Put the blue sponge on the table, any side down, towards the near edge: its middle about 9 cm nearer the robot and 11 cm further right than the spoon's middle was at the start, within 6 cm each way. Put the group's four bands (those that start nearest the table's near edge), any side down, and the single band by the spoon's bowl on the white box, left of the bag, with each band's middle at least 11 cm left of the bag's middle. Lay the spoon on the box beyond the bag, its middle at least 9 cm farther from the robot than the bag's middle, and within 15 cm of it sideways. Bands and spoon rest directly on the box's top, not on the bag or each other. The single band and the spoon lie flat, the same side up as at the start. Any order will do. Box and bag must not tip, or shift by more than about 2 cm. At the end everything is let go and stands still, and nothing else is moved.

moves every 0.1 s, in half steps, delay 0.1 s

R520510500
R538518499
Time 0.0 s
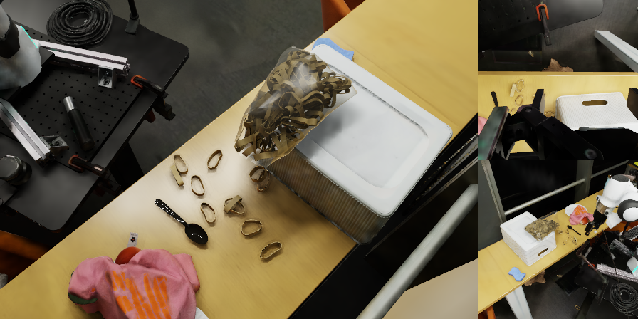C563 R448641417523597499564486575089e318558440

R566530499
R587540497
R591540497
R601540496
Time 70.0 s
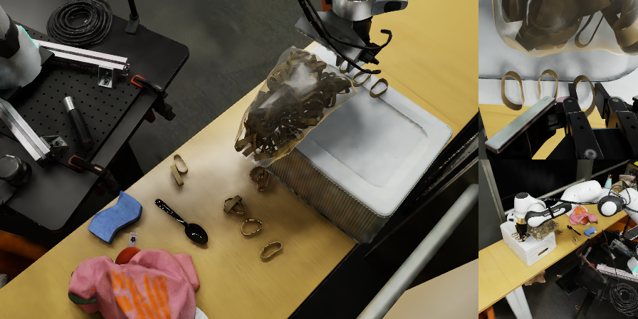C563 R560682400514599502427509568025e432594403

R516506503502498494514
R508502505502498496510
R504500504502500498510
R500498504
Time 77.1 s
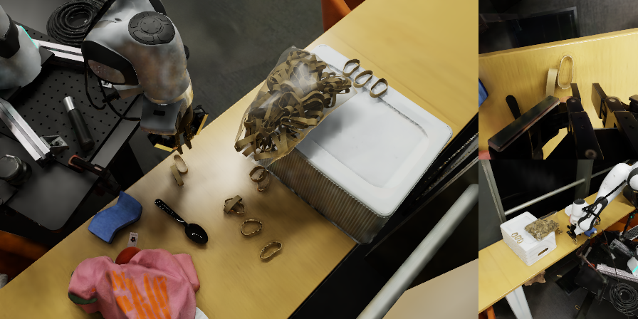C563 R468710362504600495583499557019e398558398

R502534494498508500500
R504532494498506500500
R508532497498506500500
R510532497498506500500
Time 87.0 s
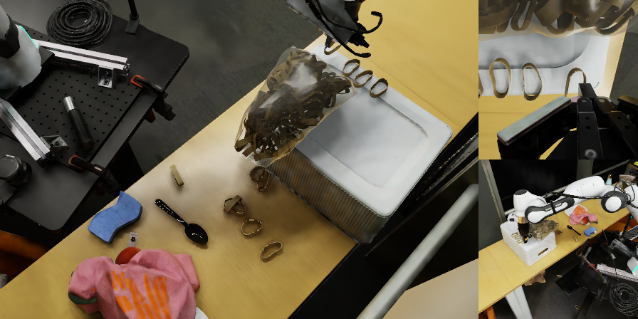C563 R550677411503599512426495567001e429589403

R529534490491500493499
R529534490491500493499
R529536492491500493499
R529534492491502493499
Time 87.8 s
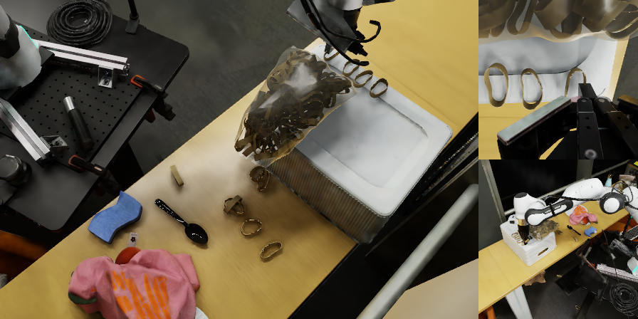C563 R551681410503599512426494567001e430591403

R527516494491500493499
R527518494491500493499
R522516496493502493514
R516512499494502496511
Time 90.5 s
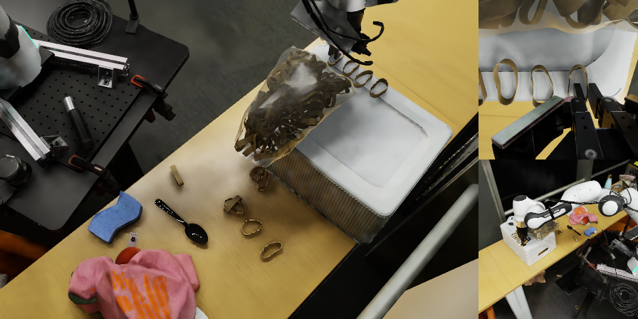C563 R554683409507599507426500568012e431593404

R498496500
hold
hold
hold
hold
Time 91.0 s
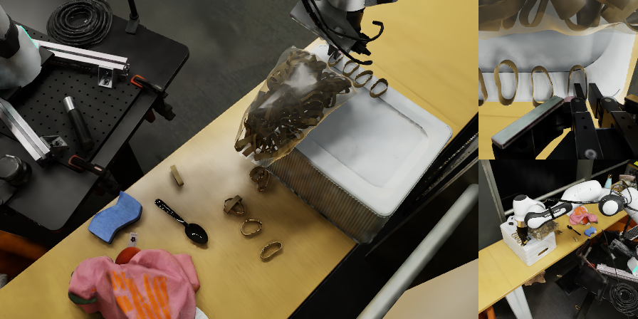C563 R554683409507600507426500568012e431592404

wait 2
R500480500
R498458498
R484422503502506500500
R469396508502514502500
R444382520504528504500
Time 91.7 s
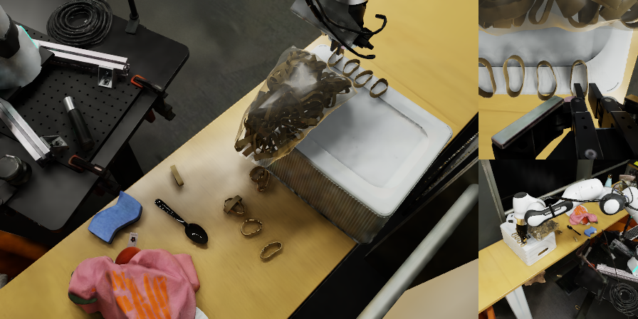C563 R554675409509599506428502569012e428588405

R425378530504540504500
R398394526504548506505
R374410516504552506505
R368440495504550506506
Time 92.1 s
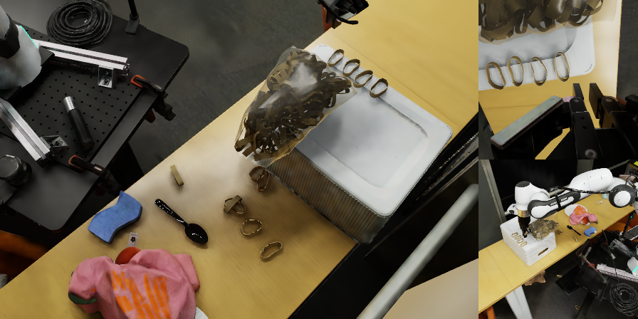C563 R545657412509599505444501583017e419574406

R373464478504546504500
R386482469502540502500
R395496463502540500500
R401502462502540500500
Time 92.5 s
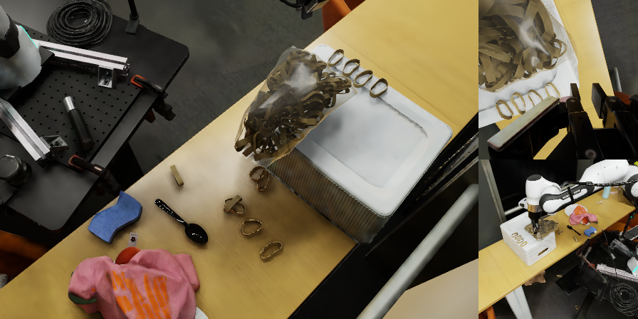C563 R528652407508600503463500593020e406561408

R407504462502538498500
R413508461502538498505
R415512459504538498505
R421514462504536496500
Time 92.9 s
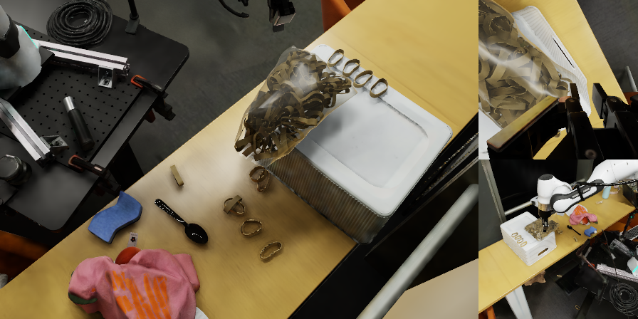C563 R515654400507600501482500598025e395554409

R425520460504536496500
R429526458502538496500
R435528459502536496500
R439534459502536496505
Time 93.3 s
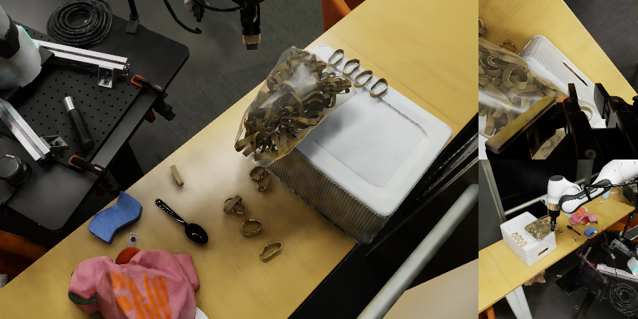C563 R503659392507600500500500600025e388550410

R443538457504538496505
R449540460504536496500
R453544458502538496500
R455548456502538496500
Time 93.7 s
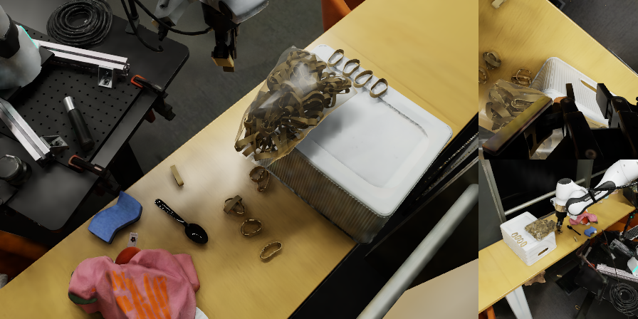C563 R493666385507600498518500598030e384549411

R459548459502536498500
R462550455502536498505
R466552453500536498505
R470554453500536498500
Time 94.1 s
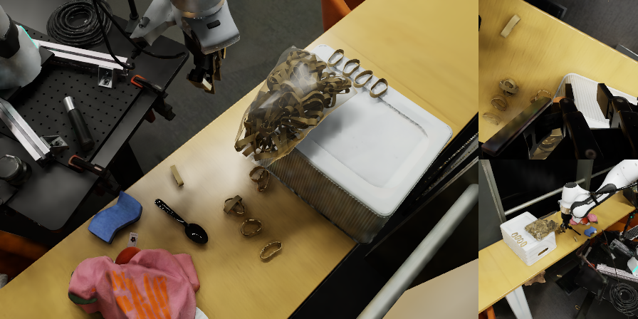C563 R484675378507600498536499593035e383548409

R470558451500536498500
R472564448500536498500
R476568448498534498500
R478572446498534500500
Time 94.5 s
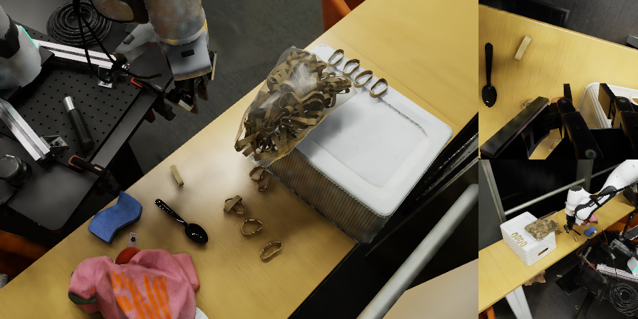C563 R477683371507600497553499585035e384549407

R480574446498536500500
R482574446500534500500
R482576444500534500500
R481578442500536500500
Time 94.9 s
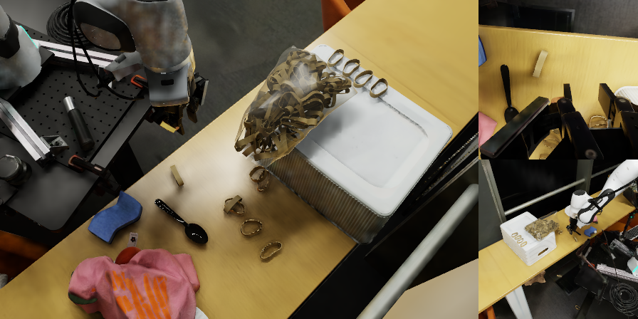C563 R470693364505600496568499573035e387551403

R484576447498534500500
R486576449498532500500
R492572453498530500500
R495566459498526500500
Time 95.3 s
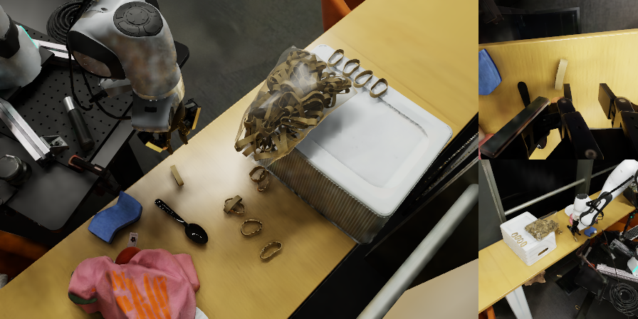C563 R465703358504600495580499560035e392554399

R501560464498522500500
R506552470498518500500
R512544475498514500500
R516538477498510500500
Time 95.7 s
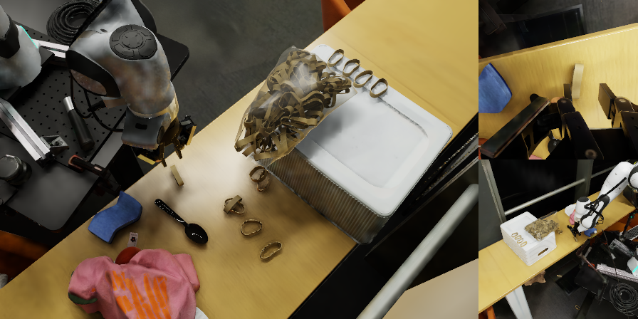C563 R461710355504600495586499551035e396557396

R518532479498508500500
R522530480498506500500
R524530482
R526530482498504500500
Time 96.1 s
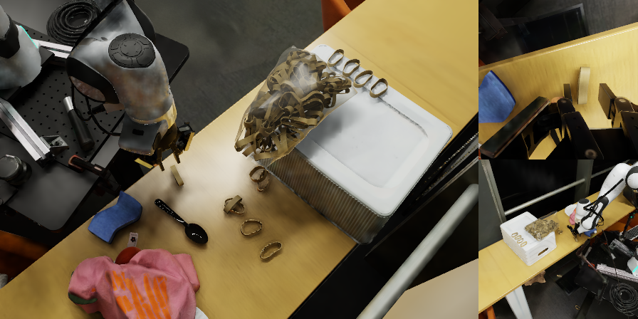C563 R460713354503600495588499548035e397559394

R528532482498504500500
R528526482
R530522482
R530518482
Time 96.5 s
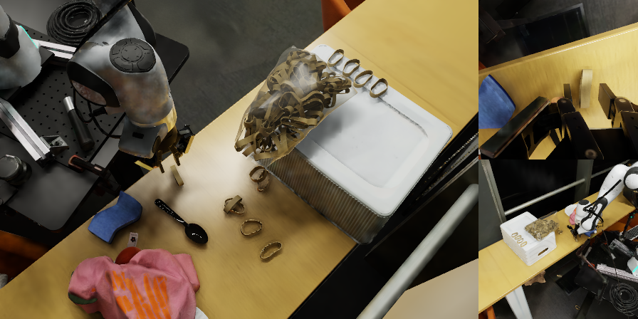C563 R460715354503600495588499547035e399560393

R529514484
R527514484
R527512484
R523512488
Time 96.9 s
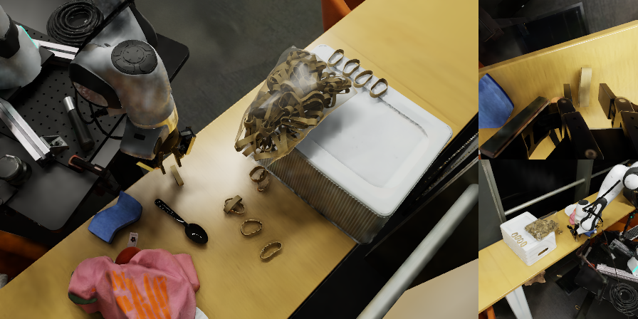C563 R462716353504600495588499547035e400561393

R517510491
R508508495
hold
hold
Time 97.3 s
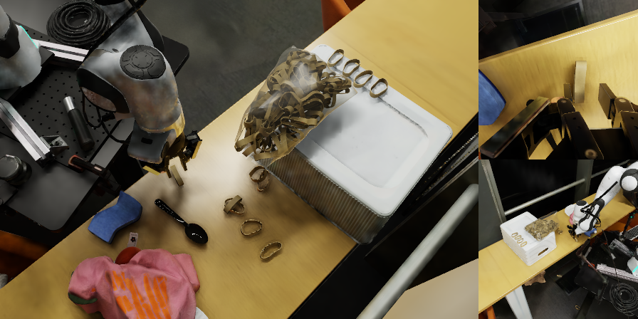C563 R464718352503600494588500547035e402562392

R496494502
R496494502
R496494504
R496494504
R496494504
R496494504
R496494504
R496494504
R496496504
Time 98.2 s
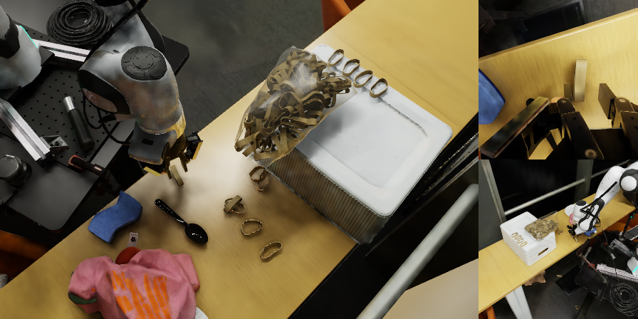C563 R464717351504600494588500547035e402563392

R496498504
R496498504
R496500502
R498500502
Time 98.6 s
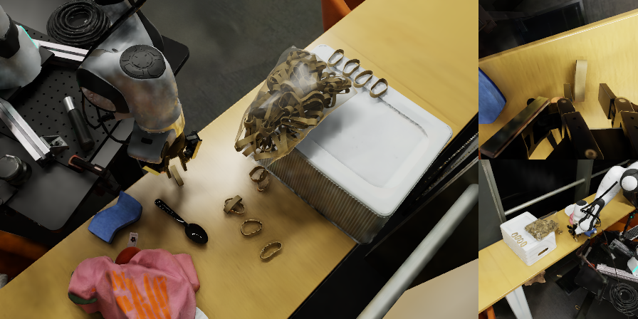C563 R464717352504600494588500547035e402562392

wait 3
R502512500
R502520500
R504522500
R504528498
R506532496
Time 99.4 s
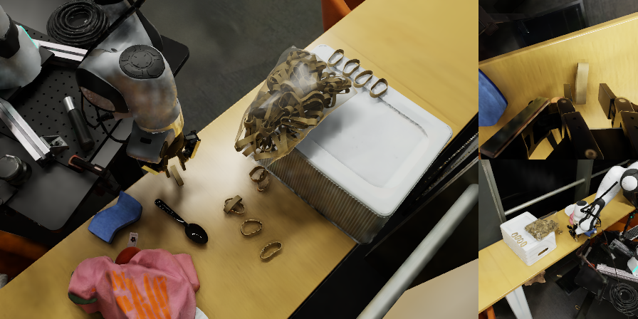C563 R463718352503600494588500547035e402562392

R508536497
R510532495
R510534495
R511534493
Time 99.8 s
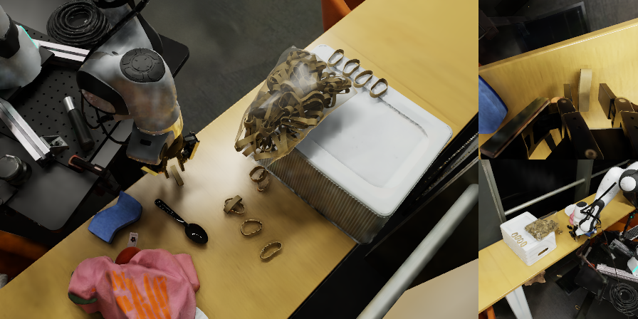C563 R462720353502600495588500547035e403564392

R511530493
R513526491
R513520491
R515516489
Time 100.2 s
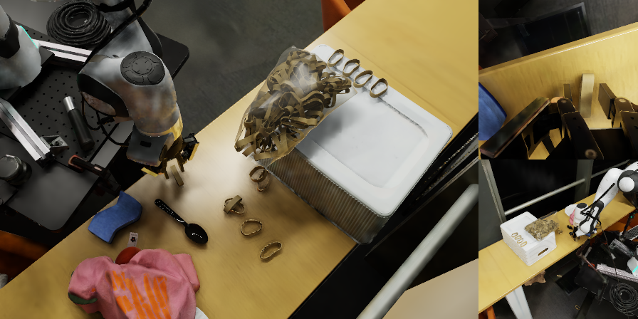C563 R462722353502600495588500547035e404565391

R515516489
R515516489
R513516491
R509512493498500500466
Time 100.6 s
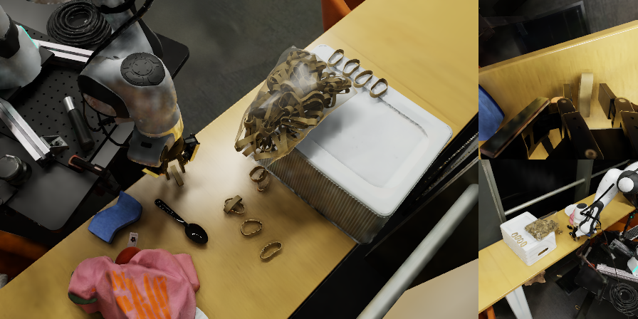C563 R463723353503600494588500547035e405565391

R506508495498500500466
R504502498500500500469
R502498500500500500478
R498496500500500500487
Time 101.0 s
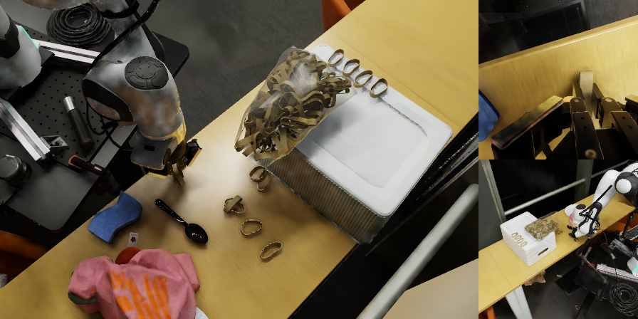C563 R464724352503600494588500547012e407567390

R498496500500500500488
R498496500500500500489
R498496500
R498496500
R498496500
R498496502
R498496502
R498496502
R498496502
R498496502
R498496502
R498498502
R496498502
R496500504
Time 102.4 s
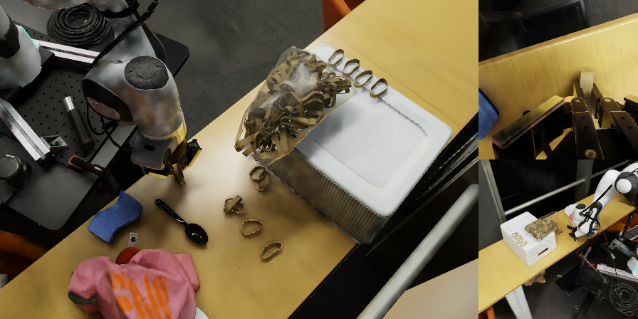C563 R464724352504600494588500547011e406567390

R496500504
R496500504
R496500504
R496500502
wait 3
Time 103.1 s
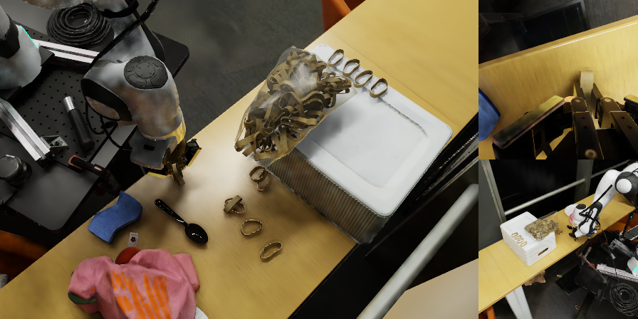C563 R463724352503600494588500547011e406566391

hold
R502478502
R502458504
R513426519500484500490
R525402536500470500490
R538388555502458500490
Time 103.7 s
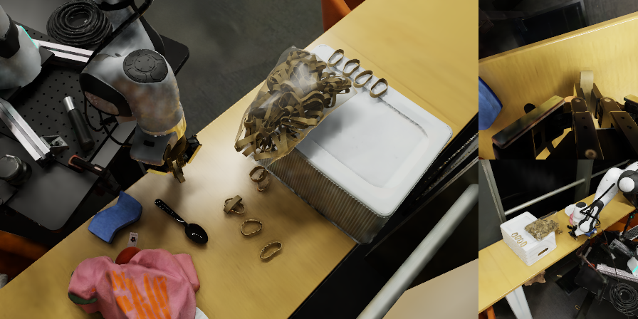C563 R465717353504600493586500551011e402562393

R547384566502450500490
R550388572502446500490
R552392572500446500490
R554398573500446500490
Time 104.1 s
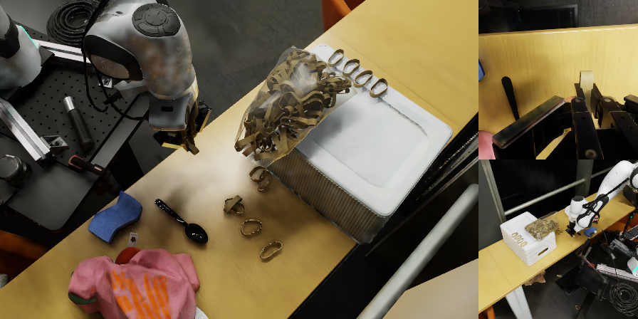C563 R474699364505600495570500571011e393555400

R558402573502446500490
R566404574502446500490
R572406574504446500490
R578408577504446500490
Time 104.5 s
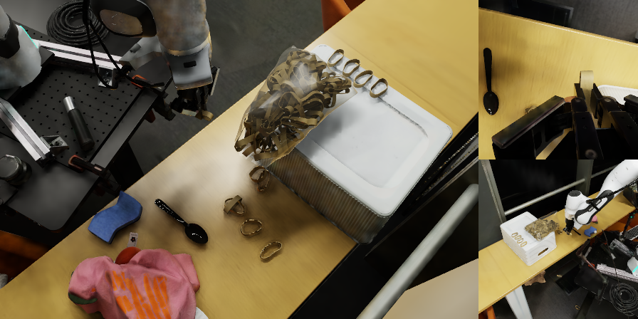C563 R481684375506600495548502587011e387550407

R582408581506446500490
R586412583506446500490
R590414583506446500490
R594418584506444500490
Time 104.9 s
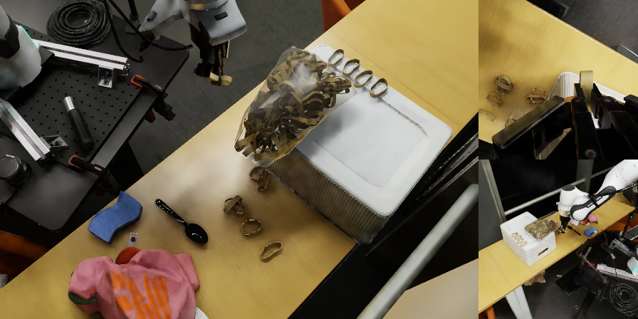C563 R491670386506600495523503597011e385549411

R597422586508444501490
R596434580508450501490
R596448574508454501490
R593464566510460501490
